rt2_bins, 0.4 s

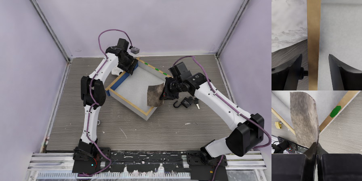R 258 -70 196, 32 47 -82, -1 -87 -49, 2. L 503 130 111, 39 -28 -88, -57 -82 1, 55. Camera -167 8 939, 53 7 -85, 4 -100 -5

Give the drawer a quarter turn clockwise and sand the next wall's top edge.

0 128 128 128 128 127 129 255 128 128 138 127 126 128 49
